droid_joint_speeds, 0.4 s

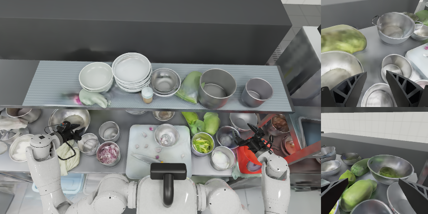R joints 28 46 -28 -118 58 14 37, 363 -415 250, 90 36 -25, 38 -92 3, 89. L joints 123 -39 -150 -106 -20 49 -71, 356 470 224, 68 -33 -65, -41 -91 2, 44. Camera -81 35 1244, 49 0 -87, 2 -100 2

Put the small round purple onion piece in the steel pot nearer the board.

[0.00, 0.00, 0.00, 0.00, 0.00, 0.00, 0.00, 0.01, 0.98, 0.32, -0.05, -0.90, -1.92, 0.40, 2.20, 0.51]
